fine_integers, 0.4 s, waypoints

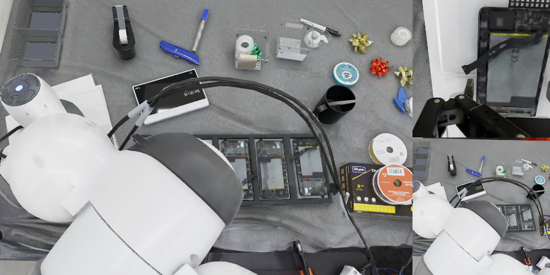R 439 459 16, 0 0 -100, 96 29 0, 87. Camera 154 182 899, 35 -7 -93, -1 -100 7
43884,45856,1603,18743,25201,-19,8710

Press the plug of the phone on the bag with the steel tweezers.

43777,45287,5098,19070,24986,128,8716
